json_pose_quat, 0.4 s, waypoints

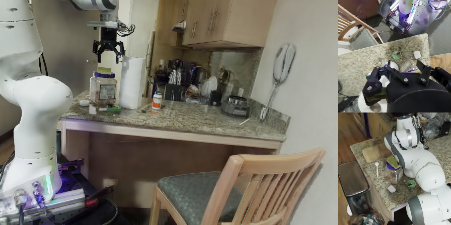R 380 224 239, -6 -17 -98, -57 81 -11, 87. Camera -180 -668 333, 74 61 -28, 66 -74 15
{"arm": {"position": [0.380, 0.224, 0.239], "rotation": [0.052, 0.296, -0.951, 0.074], "gripper": 0.087}}

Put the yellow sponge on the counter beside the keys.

{"arm": {"position": [0.407, 0.338, 0.261], "rotation": [0.084, 0.425, -0.900, 0.053]}}
